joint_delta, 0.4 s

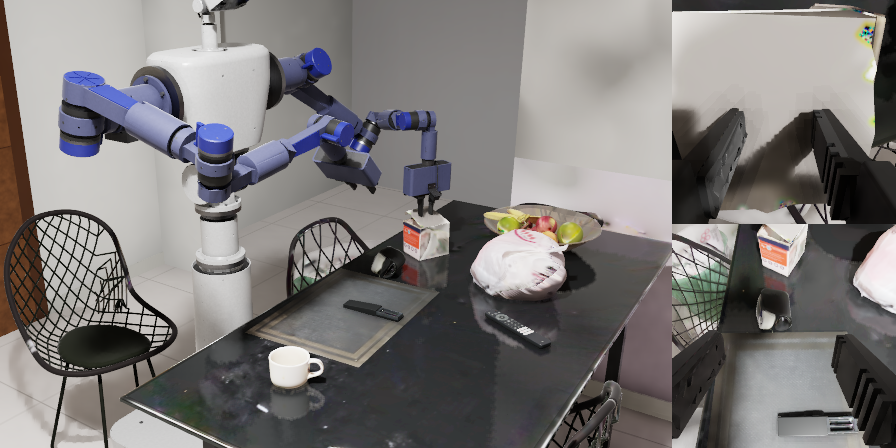R joints -16 91 10 -86 79 54 -8, 359 161 314, 0 72 -70, 100 1 0, 49. L joints 63 41 -57 -110 -56 102 -11, 346 539 138, -1 0 -100, -43 -90 1, 29. Camera 1347 -1410 891, -53 78 -34, 83 56 0

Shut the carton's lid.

R500500500500500500500501 L514497499498508486503501
